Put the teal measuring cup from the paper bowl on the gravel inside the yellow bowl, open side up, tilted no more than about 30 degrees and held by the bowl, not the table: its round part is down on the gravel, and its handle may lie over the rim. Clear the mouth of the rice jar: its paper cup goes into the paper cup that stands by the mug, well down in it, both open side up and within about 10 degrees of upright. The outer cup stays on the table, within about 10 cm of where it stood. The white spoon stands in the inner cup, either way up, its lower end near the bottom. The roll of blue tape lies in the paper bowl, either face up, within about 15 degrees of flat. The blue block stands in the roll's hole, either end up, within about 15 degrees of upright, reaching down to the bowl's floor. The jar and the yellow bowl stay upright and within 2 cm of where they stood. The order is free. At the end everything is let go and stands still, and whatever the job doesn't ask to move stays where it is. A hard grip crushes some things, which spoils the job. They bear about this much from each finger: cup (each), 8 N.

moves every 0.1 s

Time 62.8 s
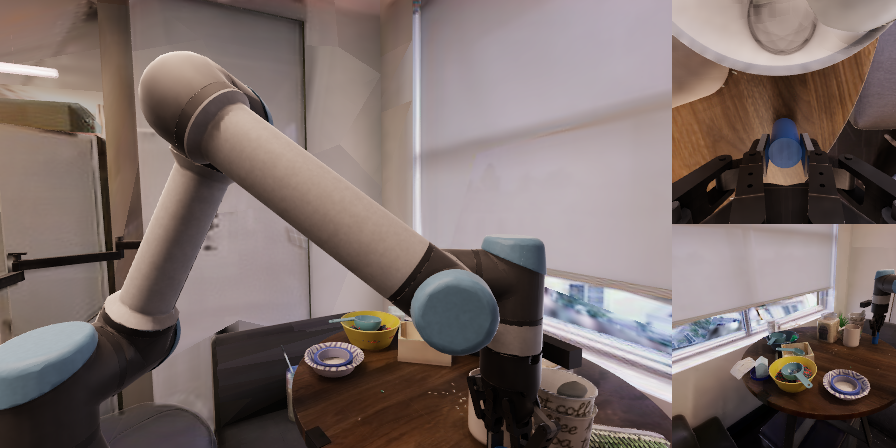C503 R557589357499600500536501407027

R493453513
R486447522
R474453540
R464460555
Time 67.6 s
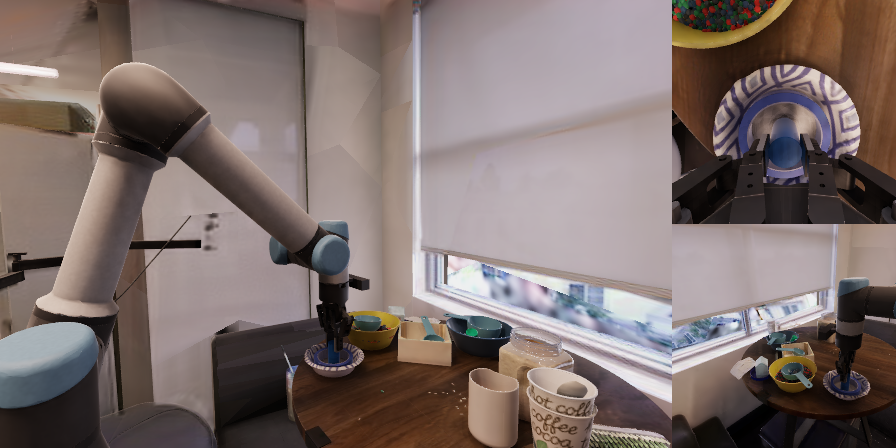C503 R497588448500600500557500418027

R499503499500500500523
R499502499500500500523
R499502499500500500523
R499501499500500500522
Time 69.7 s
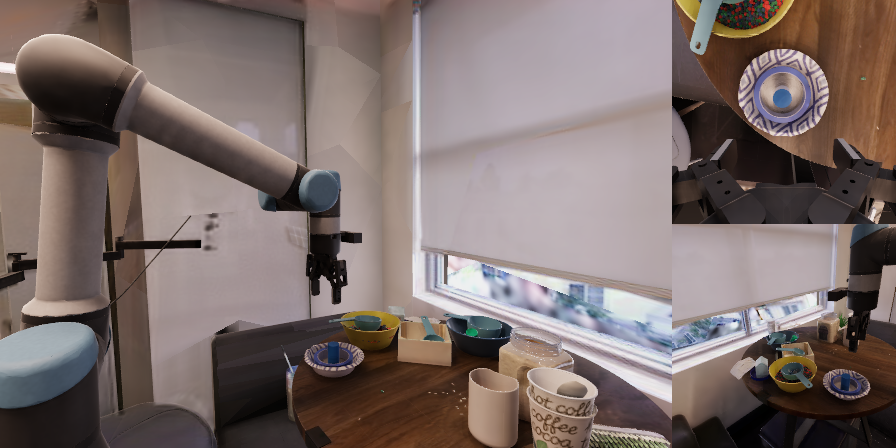C503 R492558443499600499557500418085

R501493499
R502494499
R502495500
R501497500
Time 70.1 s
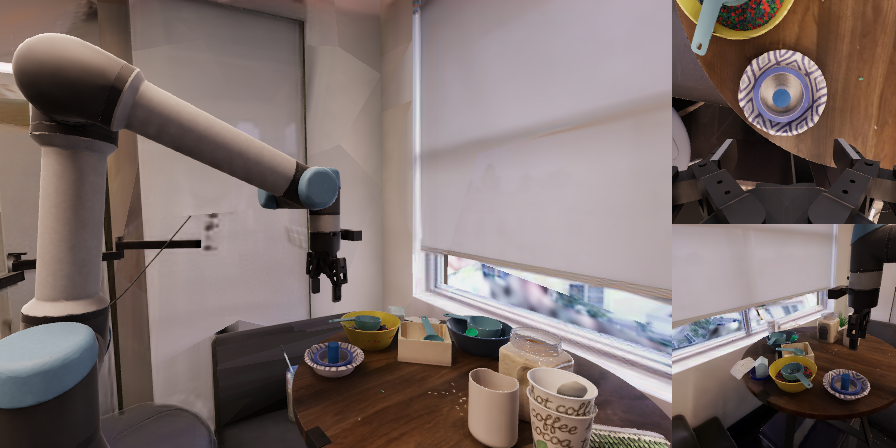C503 R492557443500600499557500418085

hold
hold
hold
hold
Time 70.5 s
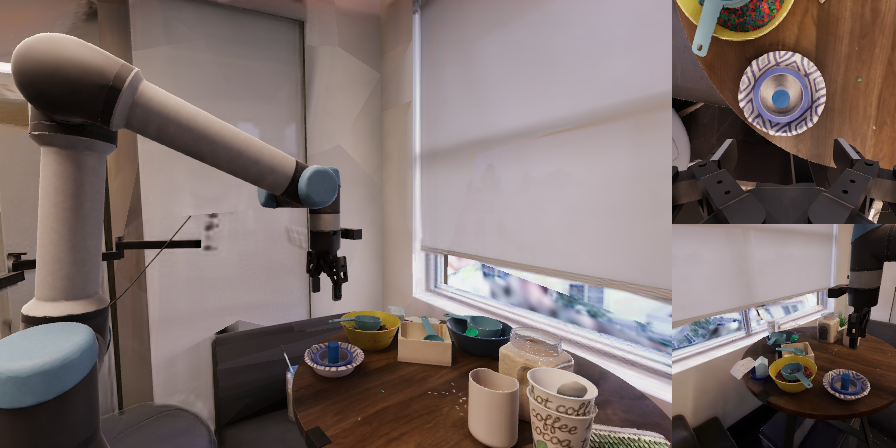C503 R492557443500600500557499418085

hold
hold
hold
hold
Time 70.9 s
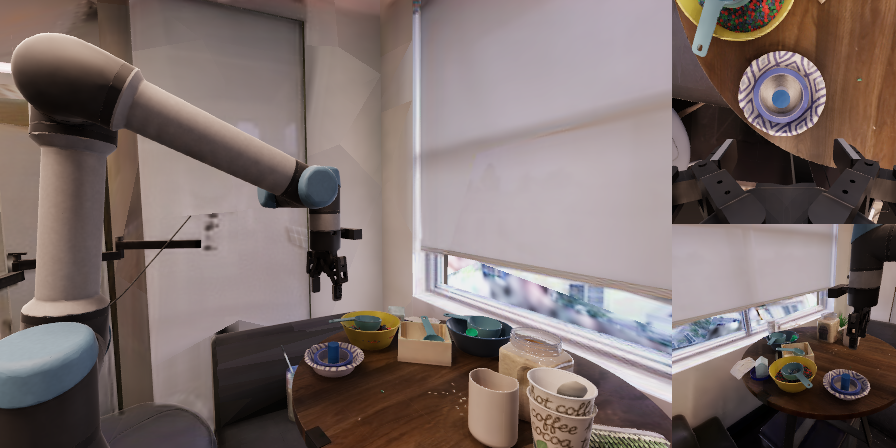C503 R492557443500600500557499418085

hold
hold
hold
hold
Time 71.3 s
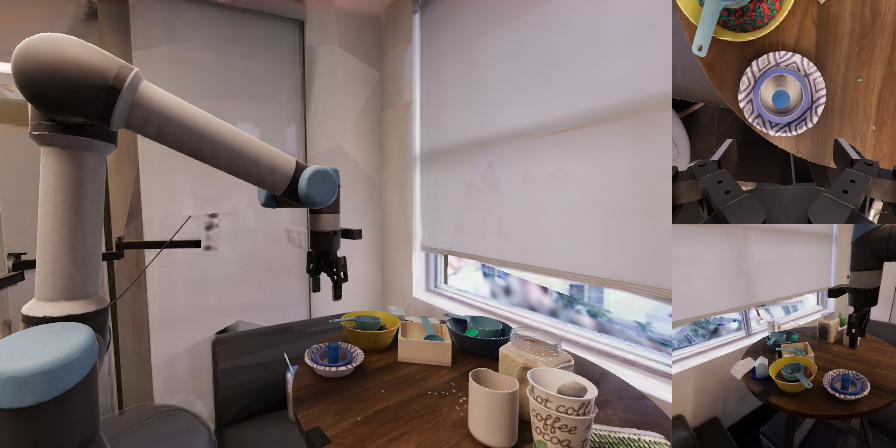C503 R492557443500600500557499418085

hold
hold
hold
hold
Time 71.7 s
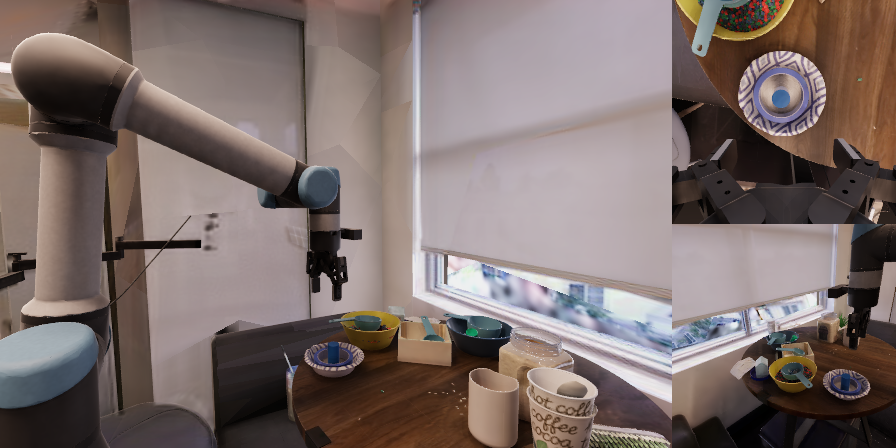C503 R492557443500600500557499418085

done
